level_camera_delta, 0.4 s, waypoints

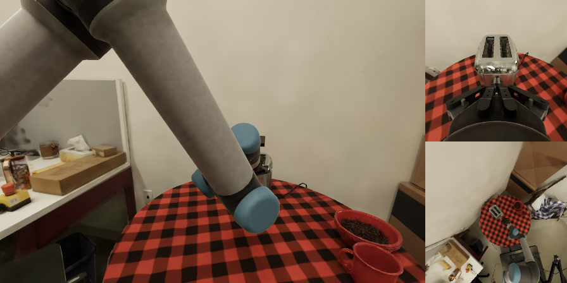R 140 278 623, 23 64 73, 95 0 -31, 2. Camera 457, 0 24 97, 100 0 0

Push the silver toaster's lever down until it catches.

R502517502500500500498
